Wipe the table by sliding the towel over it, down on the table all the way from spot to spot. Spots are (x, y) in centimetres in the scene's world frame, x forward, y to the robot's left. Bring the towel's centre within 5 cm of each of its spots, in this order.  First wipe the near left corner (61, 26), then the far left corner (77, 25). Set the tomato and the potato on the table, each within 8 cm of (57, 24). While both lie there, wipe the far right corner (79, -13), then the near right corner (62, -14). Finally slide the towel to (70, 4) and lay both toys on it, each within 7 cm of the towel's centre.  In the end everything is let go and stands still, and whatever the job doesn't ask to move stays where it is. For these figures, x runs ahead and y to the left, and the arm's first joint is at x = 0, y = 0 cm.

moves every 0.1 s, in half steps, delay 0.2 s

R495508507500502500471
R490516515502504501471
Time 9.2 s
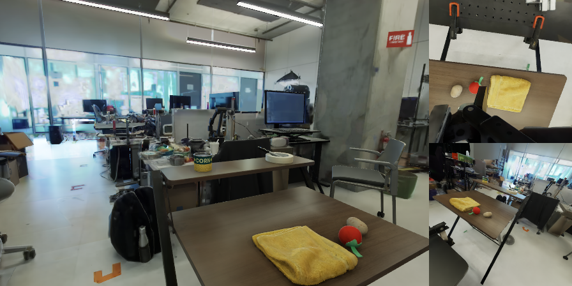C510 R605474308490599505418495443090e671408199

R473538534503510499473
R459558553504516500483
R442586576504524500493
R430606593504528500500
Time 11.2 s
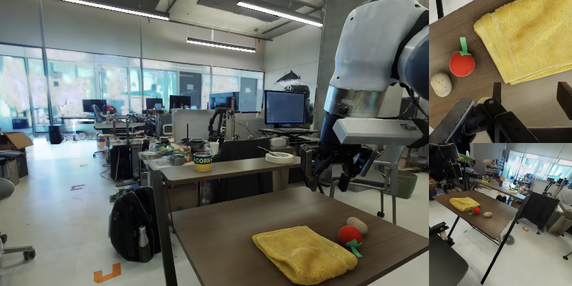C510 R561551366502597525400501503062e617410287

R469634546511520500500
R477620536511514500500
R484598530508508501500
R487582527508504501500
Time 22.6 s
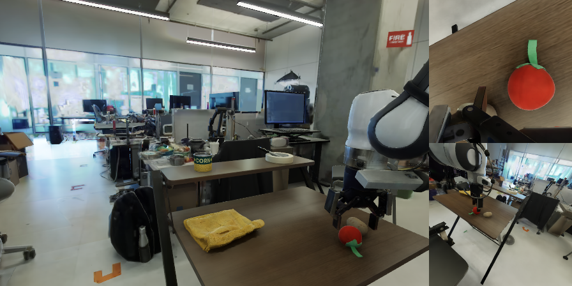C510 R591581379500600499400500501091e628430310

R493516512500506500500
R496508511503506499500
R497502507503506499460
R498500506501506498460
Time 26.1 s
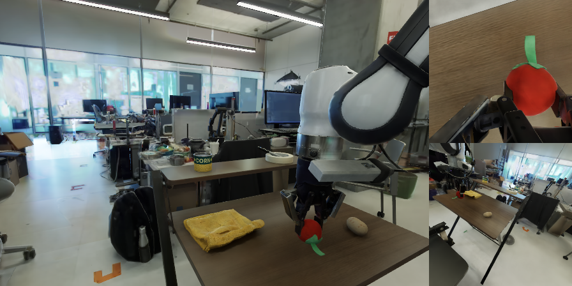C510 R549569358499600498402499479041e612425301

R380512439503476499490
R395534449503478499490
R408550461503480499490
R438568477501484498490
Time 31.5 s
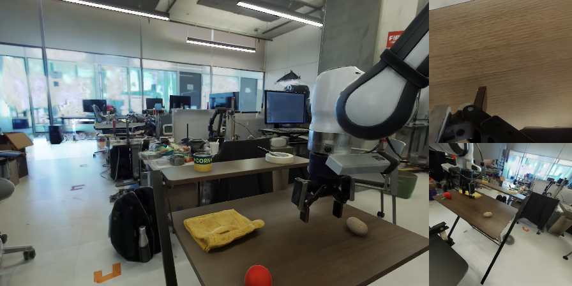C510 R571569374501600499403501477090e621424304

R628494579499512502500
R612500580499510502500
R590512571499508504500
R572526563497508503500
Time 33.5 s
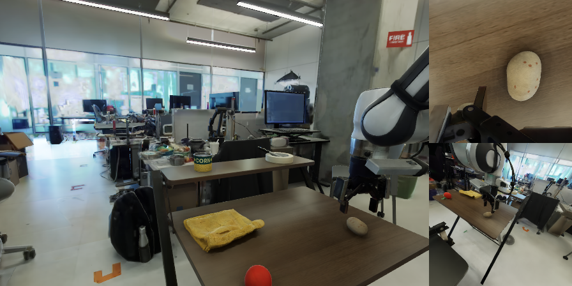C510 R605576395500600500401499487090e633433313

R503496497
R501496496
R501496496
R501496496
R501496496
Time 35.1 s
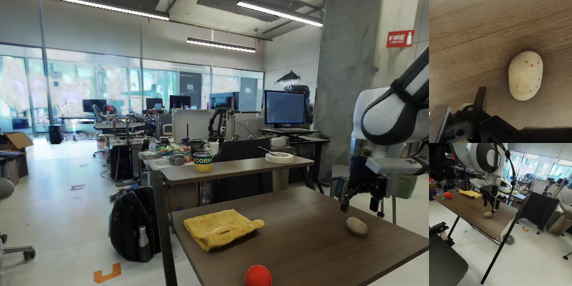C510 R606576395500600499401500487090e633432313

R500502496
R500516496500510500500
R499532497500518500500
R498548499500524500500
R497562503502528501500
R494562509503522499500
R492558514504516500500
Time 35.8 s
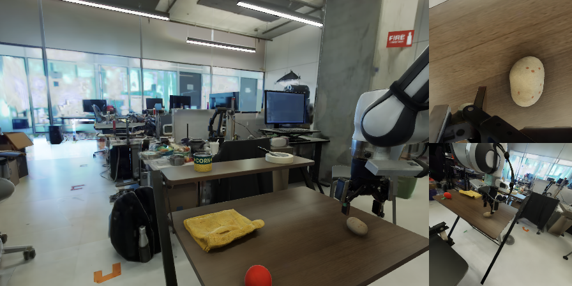C510 R606579393500600497400500496090e632434314

R492542520506510500500
R490530524506508500500
R491522527506506500460
R492518525506506502460
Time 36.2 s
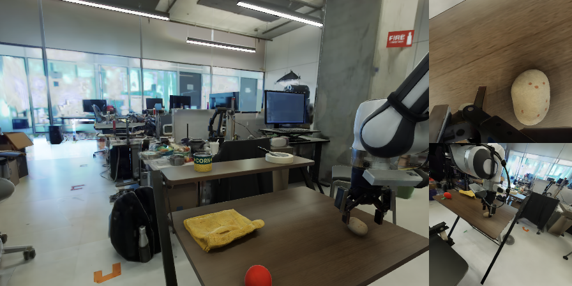C510 R606583392501600496400501499090e631436315

R493518523506506502460
R494520521506506502460
R494520519504504501460
R495516513504502501460
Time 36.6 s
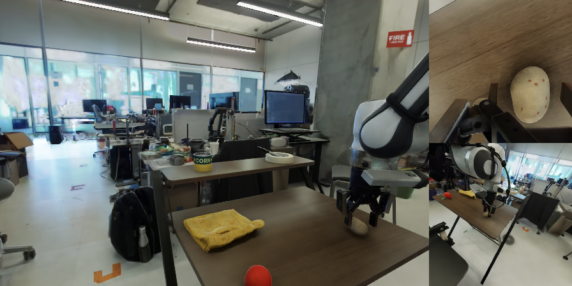C510 R606584393500600498400500500059e631437315

R496508509503502499460
R499502504503500499461
R500496500501500498469
R503496499501498498469
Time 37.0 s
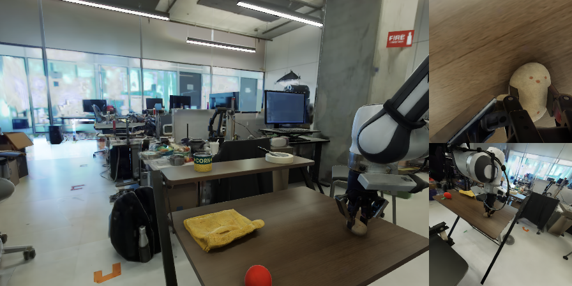C510 R605586395499600499400499502032e631439316

R503496497501498498469
R503496497
R503496497
R503496497
R503496497
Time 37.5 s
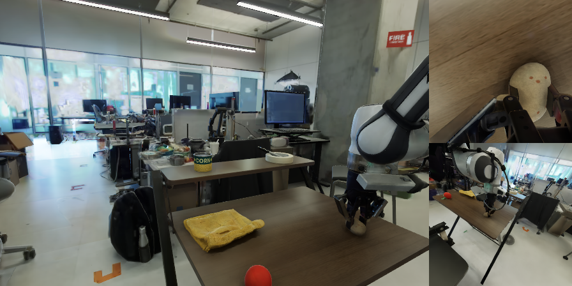C510 R605586395500600499400500501032e630440316

R501496496
R501496496
R501496496
R501496496
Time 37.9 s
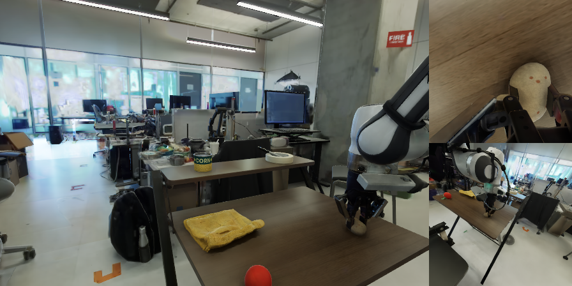C510 R605586396500600500400500501031e630439316

R501496496
R501496496
R501496496
R500496496
R500498496
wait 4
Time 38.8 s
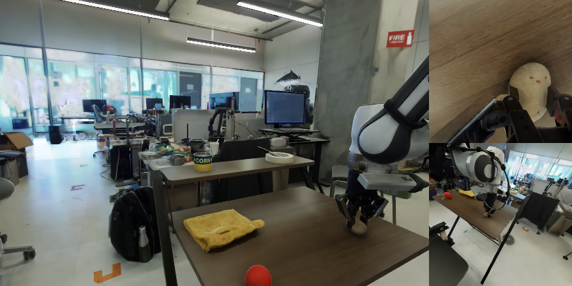C510 R605586395500600499400500501031e630438316

hold
R499486502
R499472502
R494442498
R491418490497498501490
R462410465496492500490
R434412439494486500490
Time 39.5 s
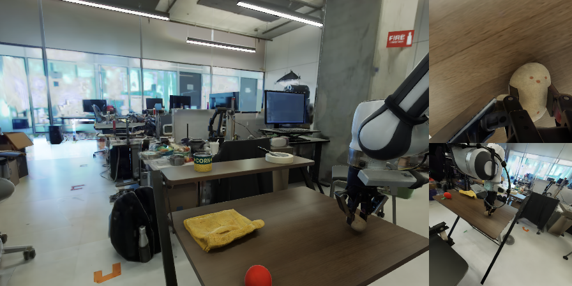C510 R605581396500600501400500501031e630435314

R397432409494478500490
R372454388494474500490
R360474377494472498490
R360488377496472499490
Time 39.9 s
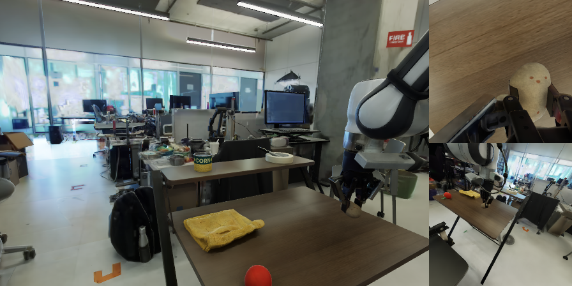C510 R592570388499600501400499492031e626427308

R361494384498472499490
R363496391500474500490
R370502400500474500490
R373508408500476500490
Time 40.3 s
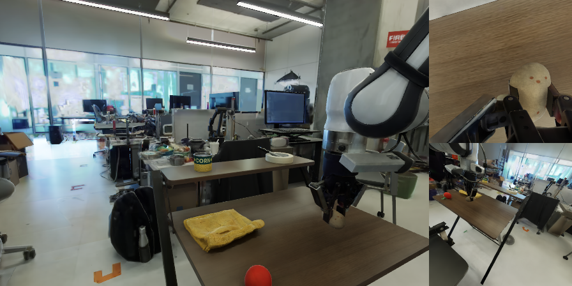C510 R570568369500600499403500478031e617422302

R389524423499478502490
R401540434499480502490
R430564459499484502490
R451584478499486502490
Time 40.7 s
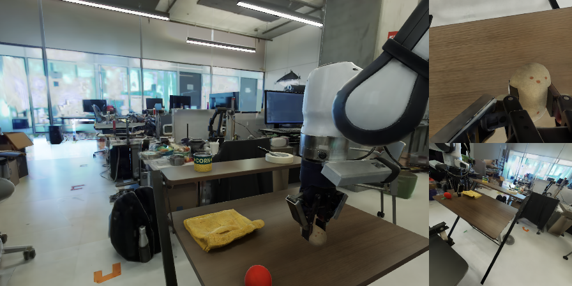C510 R552569354501600499406501466031e610422298

R472588500499492502490
R481584516
R486566524
R483550526
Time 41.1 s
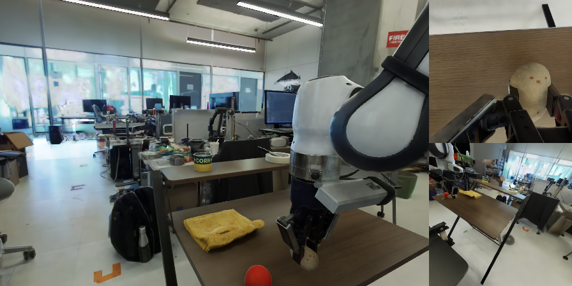C510 R548579349501600498408500461031e605427298

R482534523
R481524520
R483518521502498501533
R484516519502498501533
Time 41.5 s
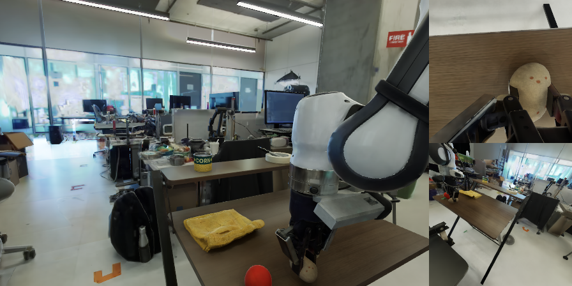C510 R548583349500600498408500461031e604431300

R487516516502498501533
R491514511500500500531
R495508507500500500522
R499502504500500500513
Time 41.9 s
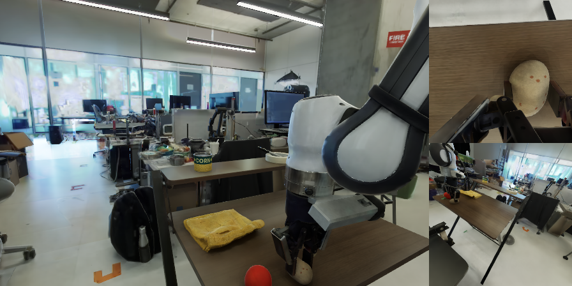C510 R546585352500600499408500460055e603433301

hold
R503494497
R503494497
R504496495
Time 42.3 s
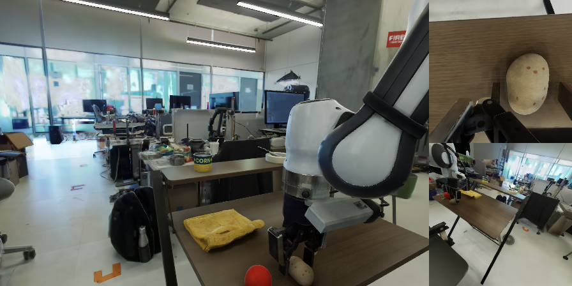C510 R545585352500600499408500461064e602434302

R504496495
R504496495
R504496495
R503496497
R503496497
R505496498
R503496497
R503496497
R503494497
R503494497
R503496497
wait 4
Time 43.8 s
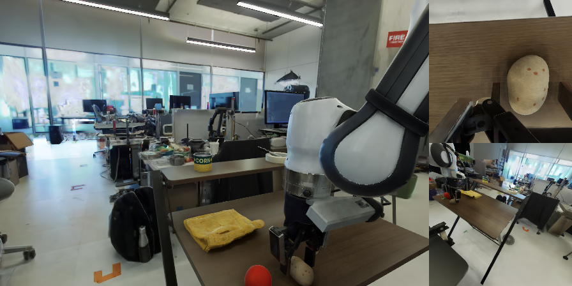C510 R546585352500600499408500460064e603433301

hold
R499488502
R497474501
R497442503502502501500
R496414505502504501500
R476400523506514500500
R456398540509522499500
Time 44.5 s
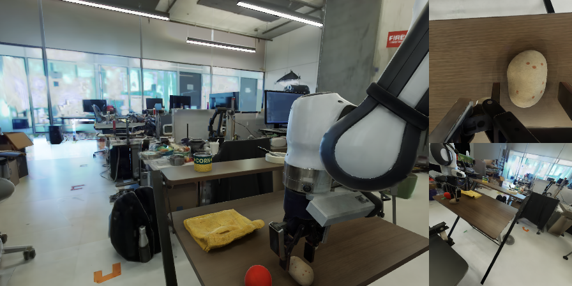C510 R545580353500600501408500460064e603430299

R423420573513534501500
R398446599516540502500
R377478623518544503500
R367506638518544503500
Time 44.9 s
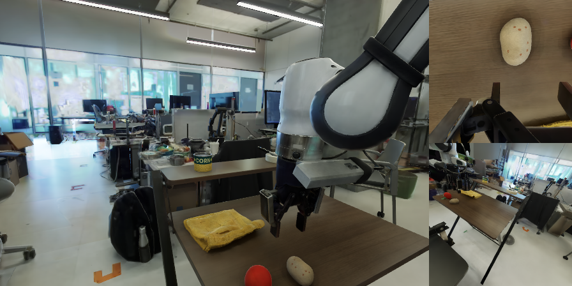C510 R538564362499600508404502471064e602426295

R363532643518544503500
R361550647520544504500
R371570638518542503500
R384582623518538503500
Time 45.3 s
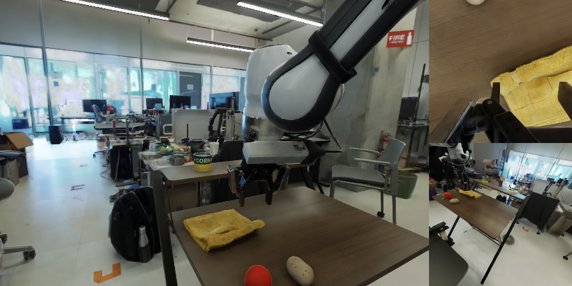C510 R522560379501598518400503490064e593437295

R409574593514528503500
R420578580517524507500
R433580566516524509500
R454596544512524507500
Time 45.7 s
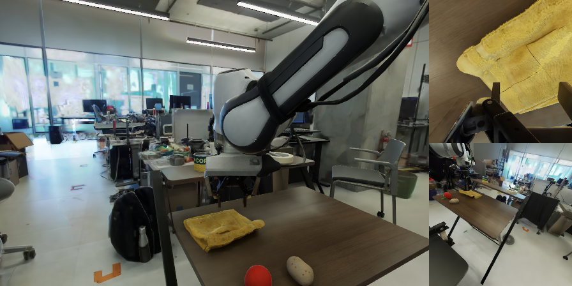C510 R510569392505597524400504505064e586460298

R470610527512522507500
R470590522514514512500
R467546519514508514500
R477524510506506511500
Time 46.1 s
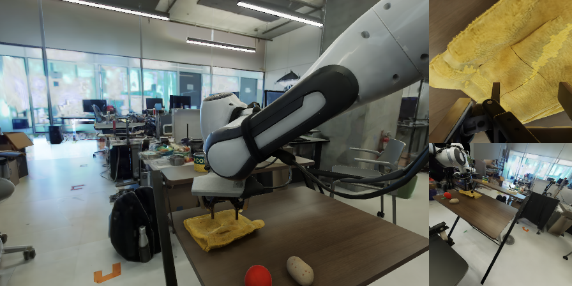C510 R508582396508596528401504514064e585481298

R487516506503506508500
R497516503501506507500
R502520501500506504500
R505522498499506504500
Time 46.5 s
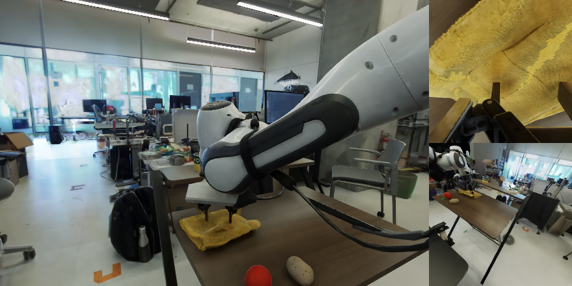C510 R504583397505595532401500513064e586490297

R504520500499506504500
R501512503
R501506503
R500506500
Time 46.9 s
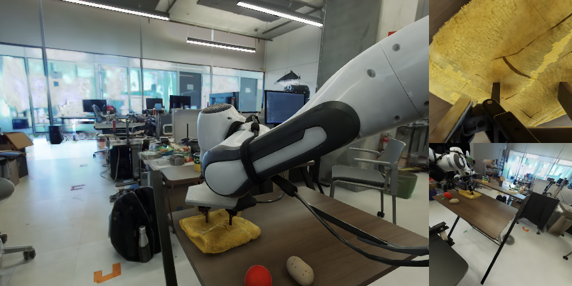C510 R505585397505595531401500516064e587493297

R500506500
R500506500
R500504500
R500504500
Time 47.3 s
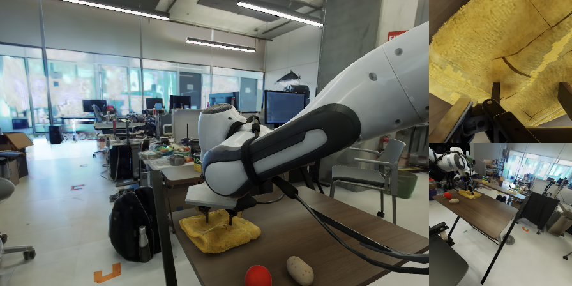C510 R505585397504595531401499516064e588494297

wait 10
R507512499
R512522498
R521522502
R528520505e487426512
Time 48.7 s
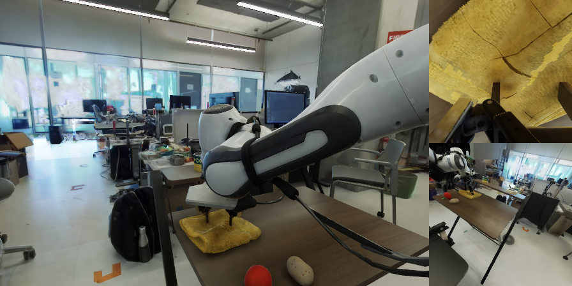C510 R505585397504595531401499517064e588494297

R552516516
R575516522
R611516534
R637518540496498494500
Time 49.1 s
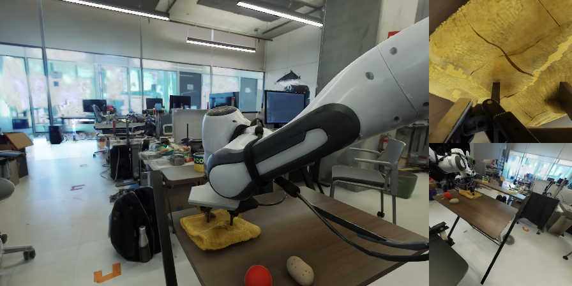C510 R508586401502594533402496517064e588488300

R656518541494496493500
R664518538494494493500
R664520532492494493500
R662520526492492493500
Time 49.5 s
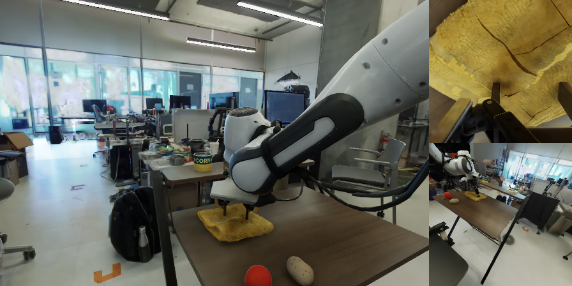C510 R524586412502594534402495519064e591480304

R655520521492492493500
R651520520493492495500
R648520518493490495500
R646520518493490497500
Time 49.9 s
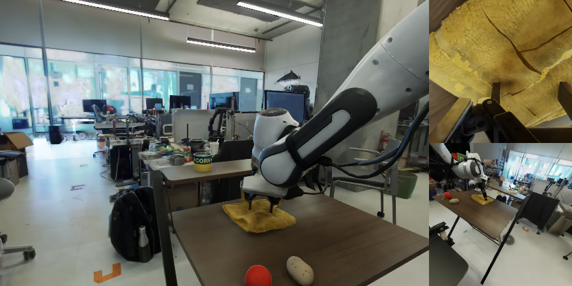C510 R545586422504594534402496520064e598474310

R641522518493490497500
R640522517493490497500
R637522518493490497500
R634522520492490499500
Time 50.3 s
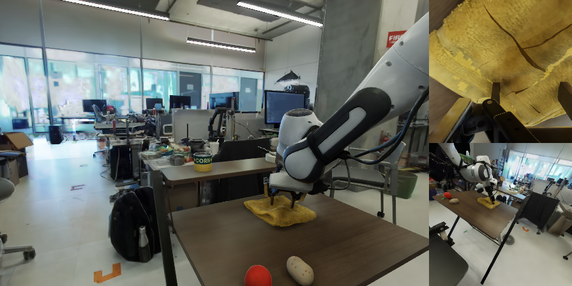C510 R566586431504594534402497520064e606471315

R628522519492490499500
R621522521492490499500
R603524511494490500500
R585524502494490498500
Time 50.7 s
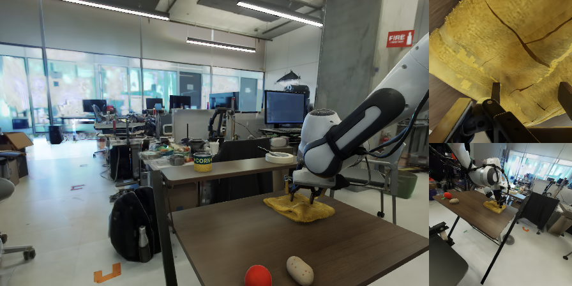C510 R586586439505594533402498520064e615471319

R564524474496490499500
R550524451496490499500
R547524409496490499500
R554524371493490497500
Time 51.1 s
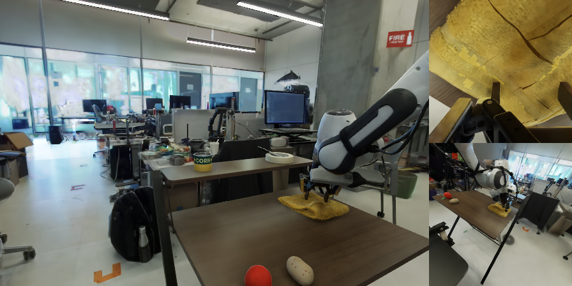C510 R598586442504594534402497521064e621469321

R567524333489490496500
R575526304486492497500
R577526283484494496500
R575526271483494495500
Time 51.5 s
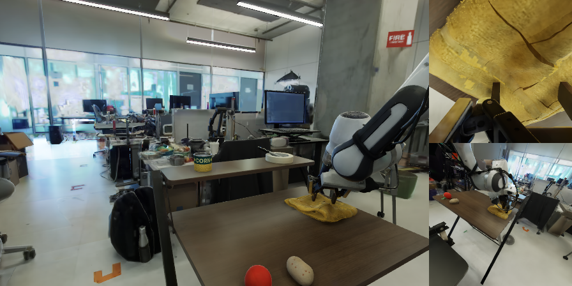C510 R606586433503592538402496518064e623459320

R566526272482496497500
R556526279482496497500
R539526300482498497500
R523526320484498498500
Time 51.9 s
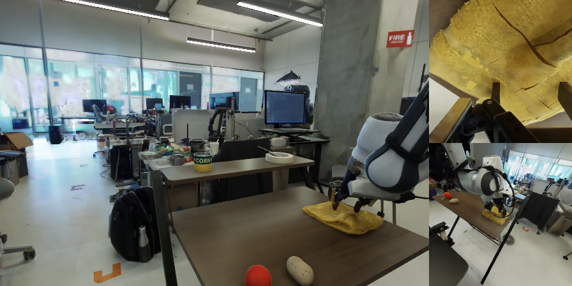C510 R615586418503592538402496517064e623448318

R493524351484498498500
R466524374486496498500
R430524401486496498500
R400524421487496499500
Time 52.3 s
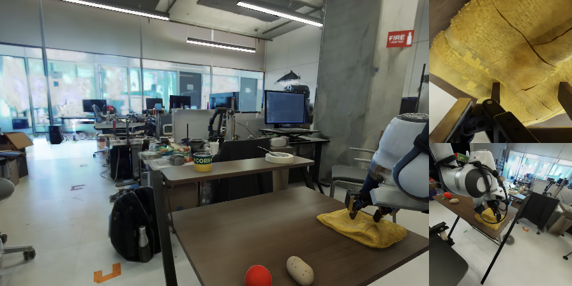C510 R618586406504593536402498518064e621442315

R368522436489496500500
R346522449489496500500
R332522463489496500500
R330522477491496501500
